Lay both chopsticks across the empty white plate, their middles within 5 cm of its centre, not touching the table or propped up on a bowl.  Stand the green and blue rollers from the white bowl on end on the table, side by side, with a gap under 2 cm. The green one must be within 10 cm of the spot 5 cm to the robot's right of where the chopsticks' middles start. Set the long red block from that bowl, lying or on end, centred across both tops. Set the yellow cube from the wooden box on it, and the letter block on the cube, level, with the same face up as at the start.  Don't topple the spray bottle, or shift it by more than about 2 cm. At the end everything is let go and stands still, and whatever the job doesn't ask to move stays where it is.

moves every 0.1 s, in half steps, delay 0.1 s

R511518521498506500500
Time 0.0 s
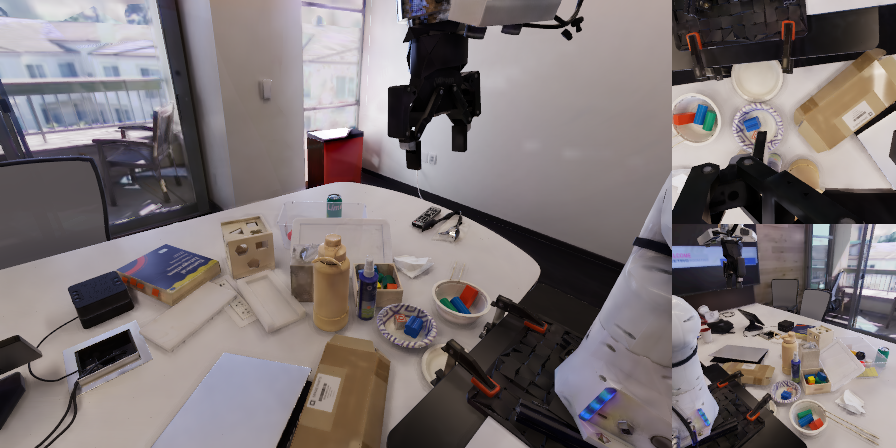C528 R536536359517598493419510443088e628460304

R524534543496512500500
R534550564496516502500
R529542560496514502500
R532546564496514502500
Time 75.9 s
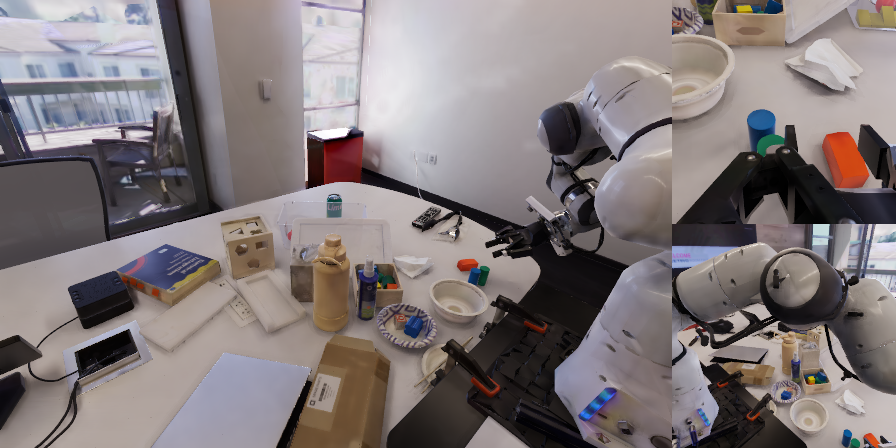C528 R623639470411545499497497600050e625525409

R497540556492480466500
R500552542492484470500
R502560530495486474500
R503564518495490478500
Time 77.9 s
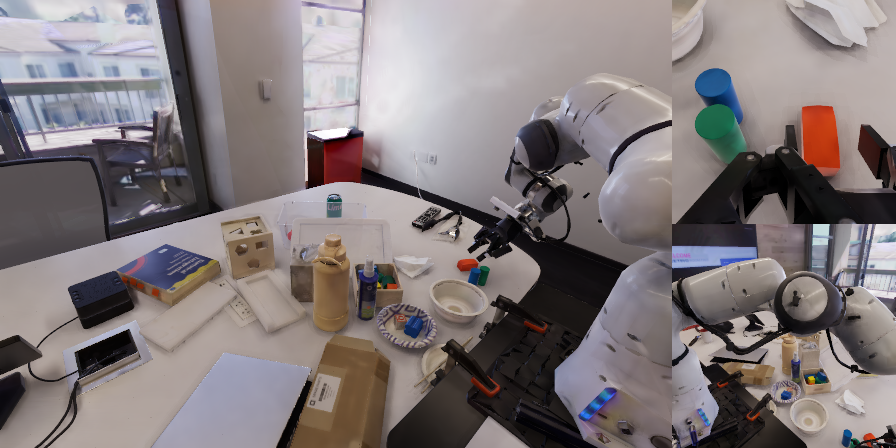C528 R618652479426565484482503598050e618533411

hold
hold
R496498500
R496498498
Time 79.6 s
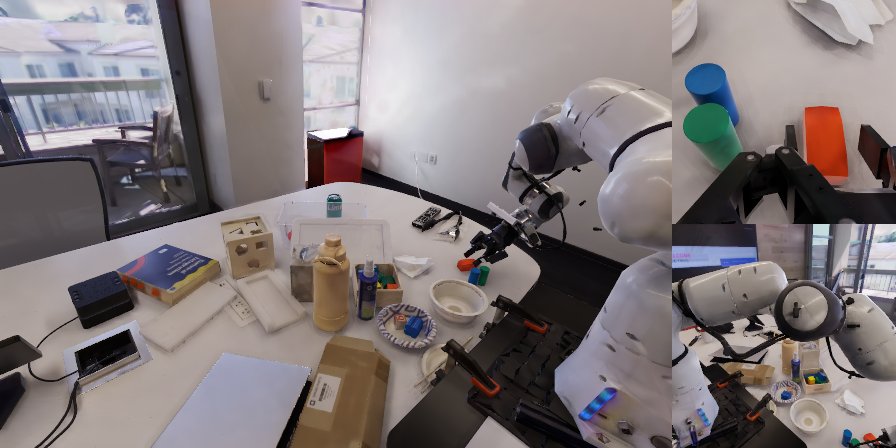C528 R615657478424564486482500598050e618535411

R488518501510502503500
R488518501508502502500
R490518501508502502500
R490518501508502502500
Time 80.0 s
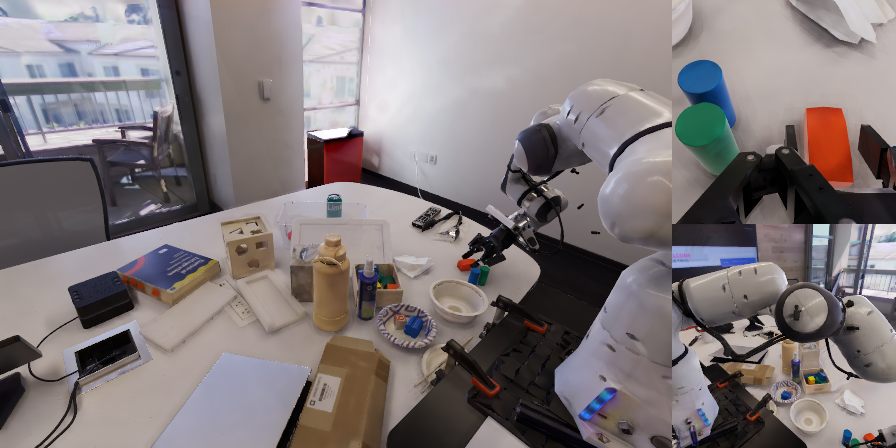C528 R613659478424564487482499598050e618536411

R490516501508500502500
R494512500508500502500
R496510500508500502500
R498508502508502502500
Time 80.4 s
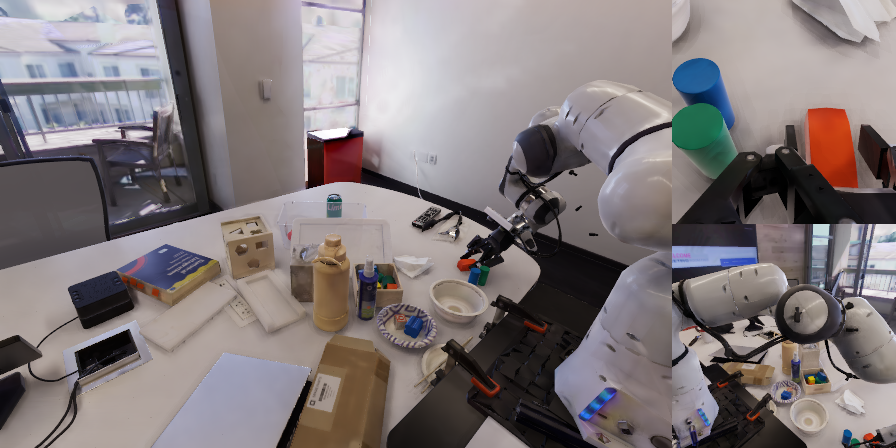C528 R612660478424564487482499598050e618536411

R498506502508502502500
R498506502506502502500
R498506500
R500504498
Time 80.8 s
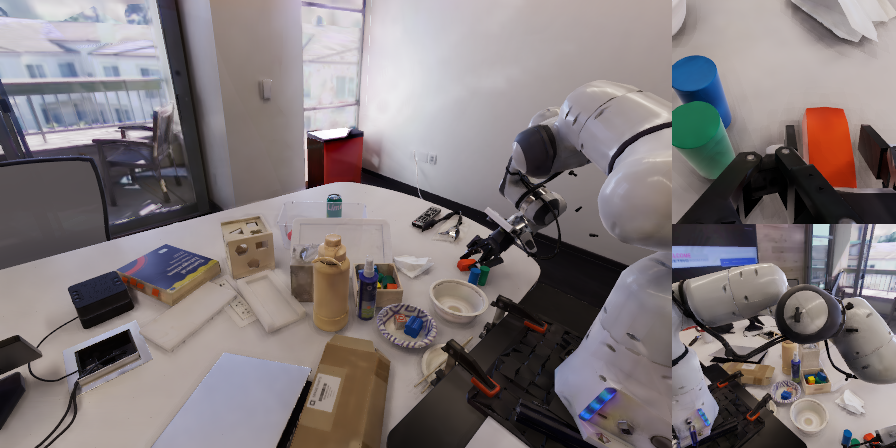C528 R612660478423563488482497598050e617537411

hold
hold
hold
hold
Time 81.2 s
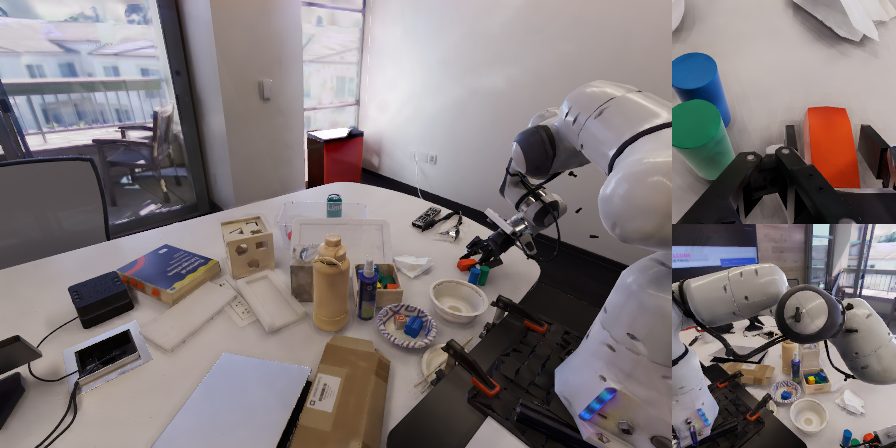C528 R612661478423563489483496598050e617537411

hold
hold
hold
hold
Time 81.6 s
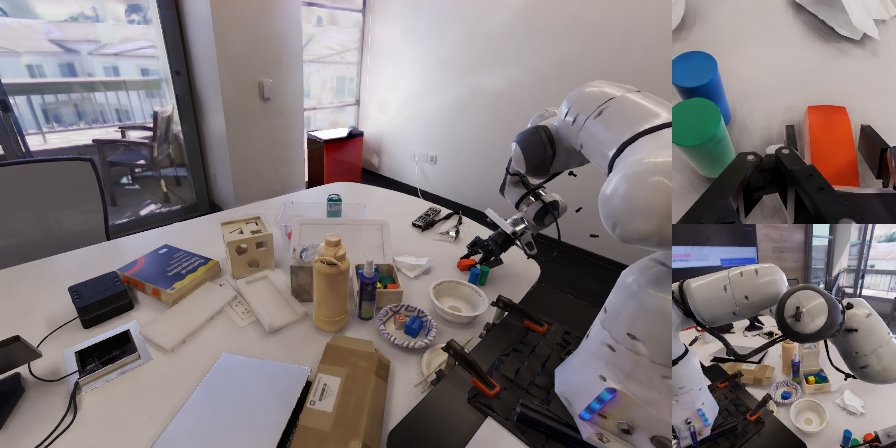C528 R612661478424564489483496598050e617537411

R498498500500500500460
R498498500500500500460
R498498500500500500460
R500498500500500500463
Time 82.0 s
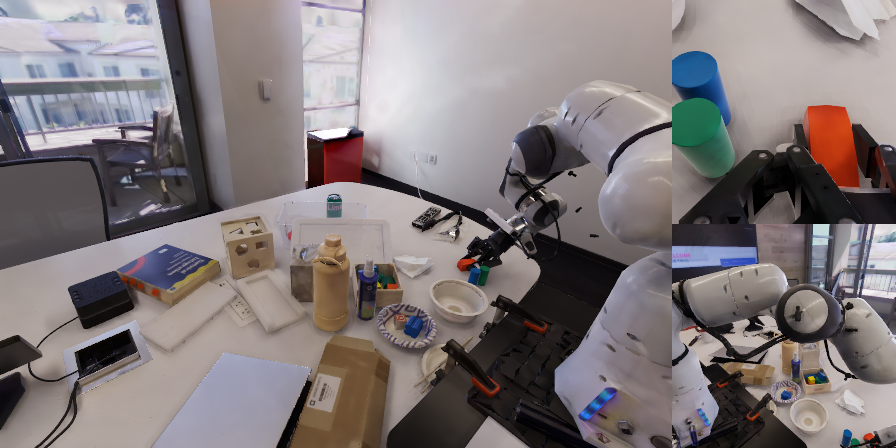C528 R612661478424564489482496598034e617537411

R500498500500500500470
R500498500500500500471
R500498500500500500471
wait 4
R500480500
R500460500
R499430490500498500490
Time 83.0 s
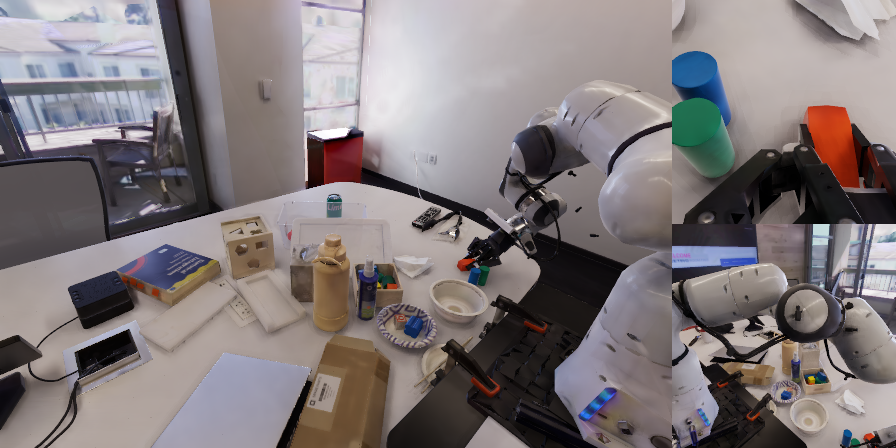C528 R612660478424564489482496598030e616535411

R497404480498494502490
R496384456496490502490
R496374432496484502490
R495392410494480500490
